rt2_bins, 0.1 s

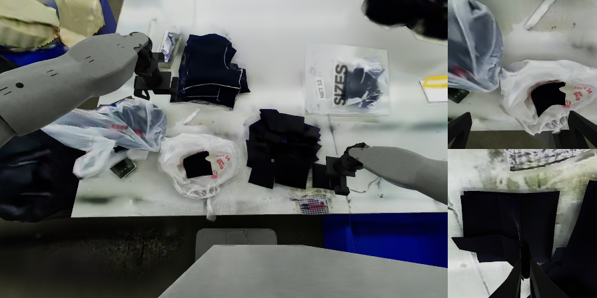R 389 -355 85, 1 1 -100, 13 99 1, 8. L 595 283 313, 1 -1 -100, -1 -100 1, 89. Base. Head 0 69. Camera 159 62 955, 36 1 -93, 0 -100 -1

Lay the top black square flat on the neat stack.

0 129 132 123 128 128 128 255 128 128 128 128 128 128 2 128 128 128 128 128
